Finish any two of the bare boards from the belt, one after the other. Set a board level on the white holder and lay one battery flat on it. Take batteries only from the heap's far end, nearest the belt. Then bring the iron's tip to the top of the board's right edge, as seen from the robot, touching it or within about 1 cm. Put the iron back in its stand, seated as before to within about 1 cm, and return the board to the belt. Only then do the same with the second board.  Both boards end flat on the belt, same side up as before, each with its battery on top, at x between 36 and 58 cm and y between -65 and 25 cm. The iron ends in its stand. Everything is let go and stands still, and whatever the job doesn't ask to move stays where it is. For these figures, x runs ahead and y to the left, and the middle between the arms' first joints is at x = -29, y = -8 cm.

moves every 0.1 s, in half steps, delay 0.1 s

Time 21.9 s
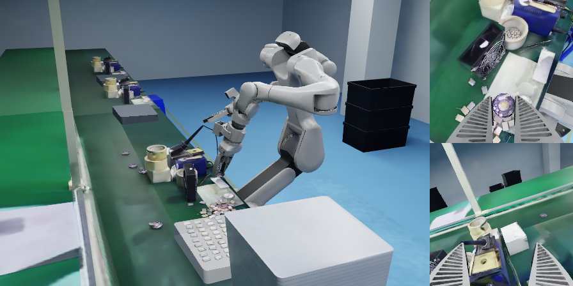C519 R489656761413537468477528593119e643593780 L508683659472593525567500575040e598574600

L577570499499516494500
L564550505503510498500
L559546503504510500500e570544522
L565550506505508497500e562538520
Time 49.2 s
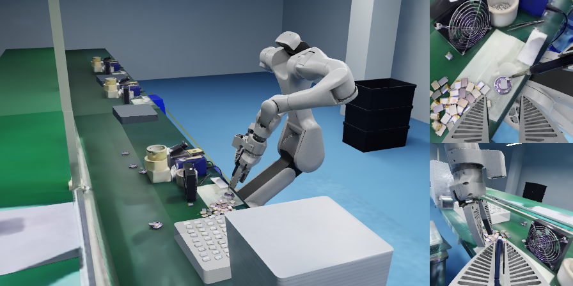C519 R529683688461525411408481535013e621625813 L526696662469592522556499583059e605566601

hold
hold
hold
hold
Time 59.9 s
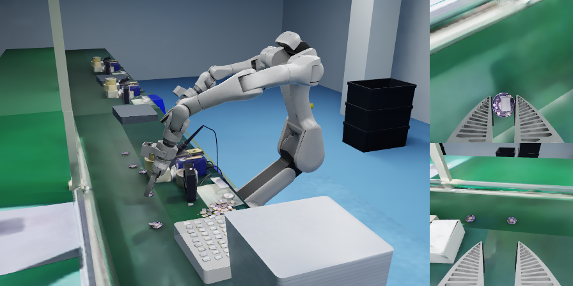C519 R427674805433565465453500588059e567607850 L430703651462592506511498599040e531573642

R365538495507498489500e335464467 L498542501
R360530480507498493500 L500528500
R350514471509498499500 L499516498
R338516460506500499500e351594390 L496508498
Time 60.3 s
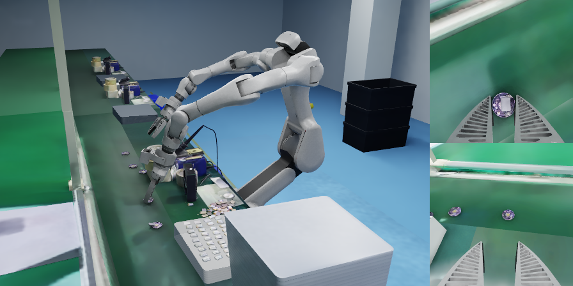C519 R410691803443575467451501587059e538606844 L429710652462592505510498599040e529578646

R317534449507502496500e324614344 L498508497
R321546421505500492500e315604321 L499506498500500500518e503508493
R322542390502496492500e303576303 L499502498500500500518
R347516376500492493500e328544327 L506506494500500500513
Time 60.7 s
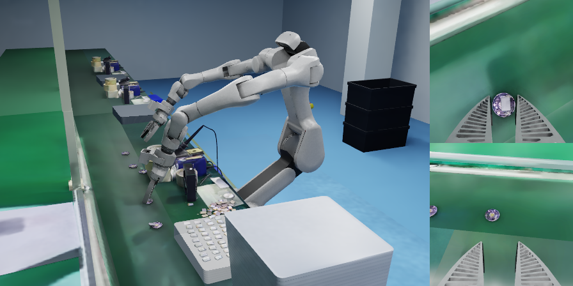C519 R399699810443577472454499589059e528615836 L429710652462592506511498599050e529579647

R375488380500490496500e362514362 L503504493
R407462400498492501500e407494408
R441450443494498506500e455488458
R484480486
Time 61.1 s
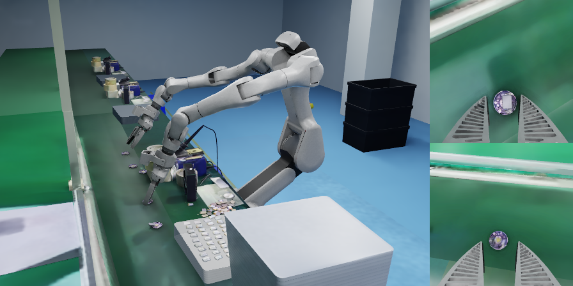C519 R382701796446579470451499587059e510620818 L429711652462592506511498599056e529580646

hold
hold
hold
hold
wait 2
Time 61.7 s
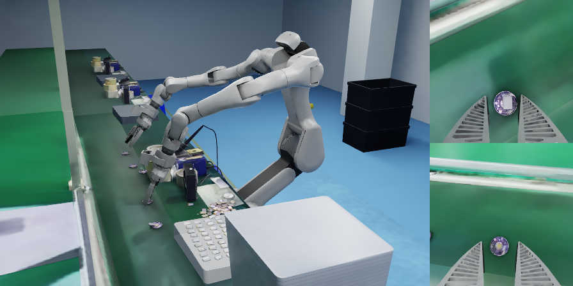C519 R381700795445578470451499587059e509620816 L429711651462592506511499599056e529579645

R485524491 L503480501
R471550480 L503460501
R469546473 L513442499
R475530475 L527436497
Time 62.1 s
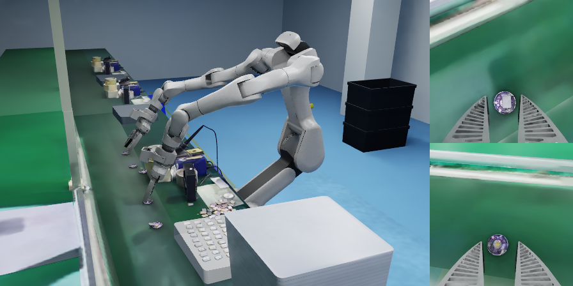C519 R379708794446579470452500588059e506621810 L430705652461592506511499599056e531575641

R487518487 L530442495
R493508493 L526452493
R495502496 L517474497
R495502496 L508488497e509500487
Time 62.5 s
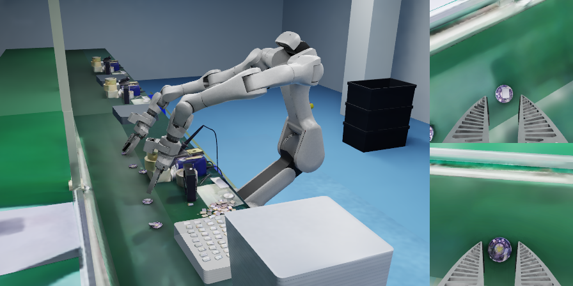C519 R377711792446579470452500588059e504622805 L435696651461592506511499599056e535569634

R498500497500498500487 L504496500
R498498497500498500487 L508508497
R500498496500498500481 L509508499
R498500497501500502490 L506504499
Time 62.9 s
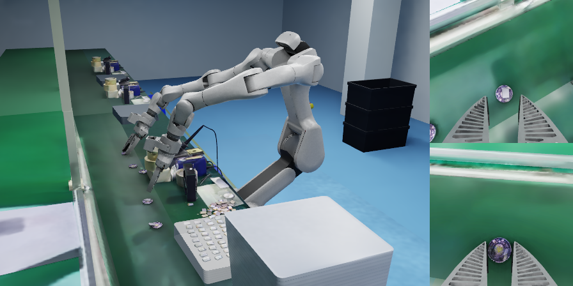C519 R377711792446579470452500587042e503621804 L434695651461592506511498599056e536569632

R499500498501500502494 L506504499
R502500499500500500494 L503502498
R500500500500500500494
R500500500500500500504
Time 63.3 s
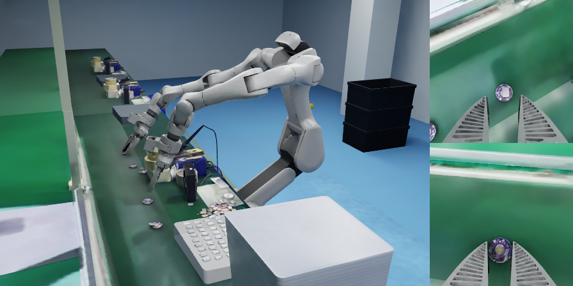C519 R377711792446578470451500587040e504621807 L435696651462592506511498599056e536569632

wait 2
R503468501
R508436502
R532412494501496502500
R551404487499492503500
R567404482499488503500
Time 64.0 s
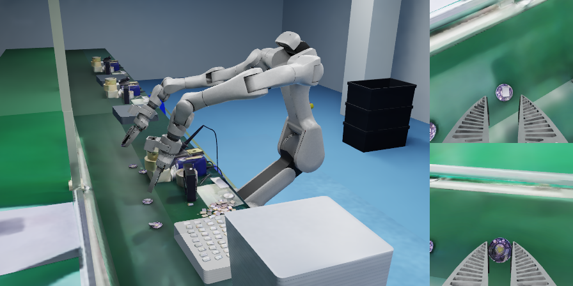C519 R380692788444576467449501586040e510618818 L435696651462592506511498599056e536569632

R573404480501488502500
R578408470502486503500
R581414463502484503500e548472555
R589438446503484501500e544490536
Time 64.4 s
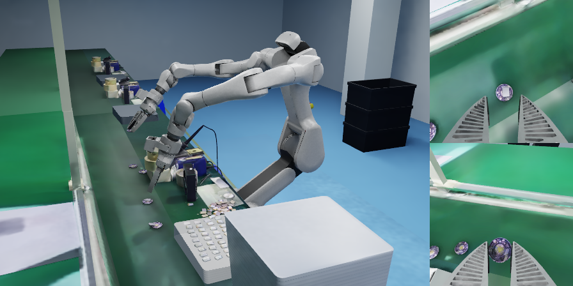C519 R392668781443572460442499582040e519611832 L435696651462592506511498599056e536569632

R604468428502482496500
R606490410502482496500
R599498405503482498500e523528500
R600508397502480496500e514542489
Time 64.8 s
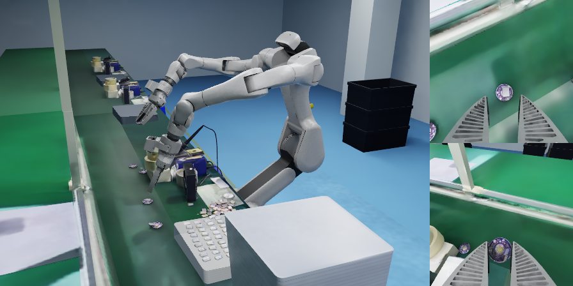C519 R408660767447572455434499575040e524610836 L435696651462592506511498599056e536569632

R596504393500482496500
R592498390499482498500
R586490392498482501500
R587488391498482501500 L523484483499512498476
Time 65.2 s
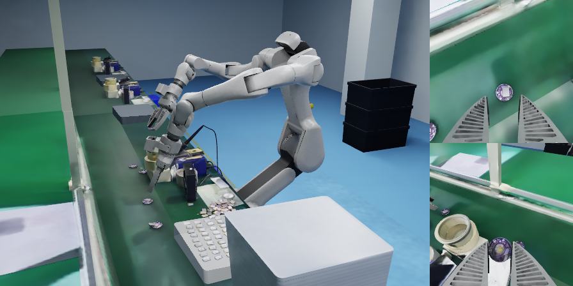C519 R426661747454573449426500567040e525617833 L435696651462592506511498599056e536568632

R587490391500482500500e483496492 L545468467498526497476
R585486390500482500500e475484494 L568442446496538498489
R570476397500482504500 L579428434496546498500
R572472393499482506500 L580430436495548496500
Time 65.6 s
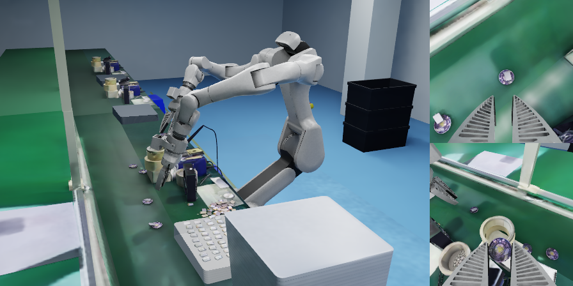C519 R445661726462574445418501557040e522618830 L447691644467594512532500595031e543562625

R578474392498482504500 L575434446496550498500e571454451
R584482393498482504500e460498466 L561454473496550498500e555472463
R585490395499480503500e460494466 L553476490496550498500
R583500410499480503500 L543498513498552497500
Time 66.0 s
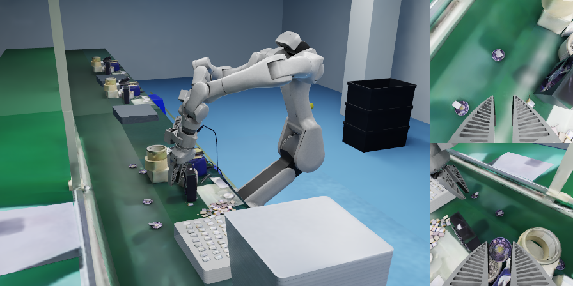C519 R463661706470574441411501546040e516621823 L462682635476595518563501578032e554554616

R589512416498480504500 L533508526499552498500
R603546435500480500500e504522483 L528514534496554498500
R605564453502478499500e515520498 L531518535496554498500
R596568468500480500500 L528524537496550498500
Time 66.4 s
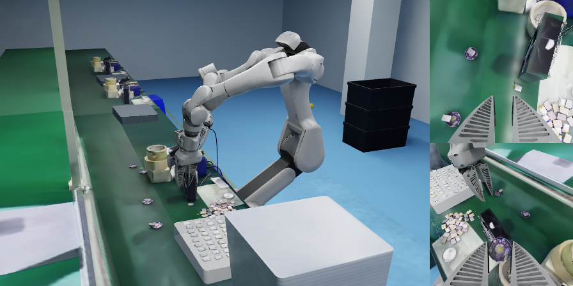C519 R484670691478575438405499532040e515626817 L472686640489597523589500545032e553554617

R603582476502480499500 L526532533498546497500
R614592478504480495500 L519550530499532498500e480536506
R612588479504480495500e532528499 L511564526499518498500e481546503
R608584480502480496500e531526500 L509572525502508499500
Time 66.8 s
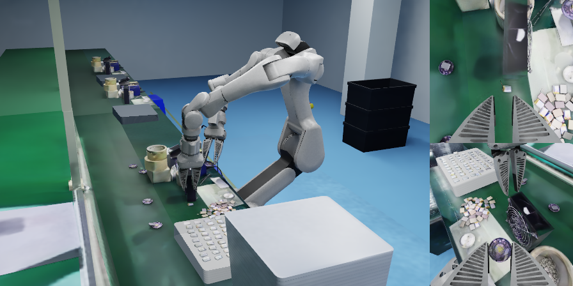C519 R501685688486577438402498520040e521631817 L475693644495597523597499525032e550557619

R599580478501482497500 L503572524
R587566481502486496500 L500566523
R569550485502488496500 L499560522
R534526490502494499500 L498536515
